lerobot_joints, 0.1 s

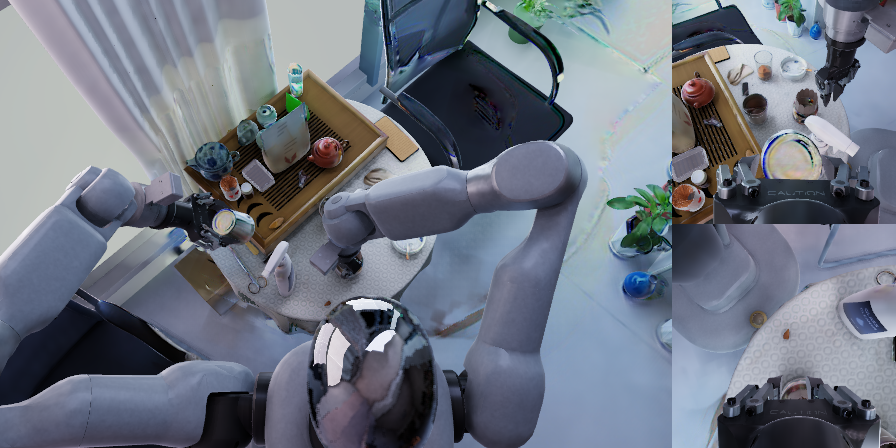R joints 58 78 -99 112 45 -25 -44, 305 14 143, -7 5 -100, 67 74 -1, 27. L joints 57 36 -19 -116 -75 9 53, 354 235 332, 14 -56 -82, -97 -24 0, 70. Camera -10 46 1311, 35 -2 -94, -1 -100 2
{"right_j1.pos": 57.6, "right_j2.pos": 77.5, "right_j3.pos": -98.8, "right_j4.pos": 112.3, "right_j5.pos": 44.7, "right_j6.pos": -25.0, "right_j7.pos": -44.2, "right_grip.pos": 27, "left_j1.pos": 57.2, "left_j2.pos": 36.1, "left_j3.pos": -18.5, "left_j4.pos": -116.5, "left_j5.pos": -74.8, "left_j6.pos": 8.7, "left_j7.pos": 52.6, "left_grip.pos": 69}

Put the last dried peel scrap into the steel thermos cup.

{"right_j1.pos": 52.4, "right_j2.pos": 78.5, "right_j3.pos": -99.3, "right_j4.pos": 112.2, "right_j5.pos": 40.7, "right_j6.pos": -23.1, "right_j7.pos": -42.5, "right_grip.pos": 28, "left_j1.pos": 57.2, "left_j2.pos": 36.1, "left_j3.pos": -18.5, "left_j4.pos": -116.5, "left_j5.pos": -74.8, "left_j6.pos": 8.7, "left_j7.pos": 52.6, "left_grip.pos": 50}
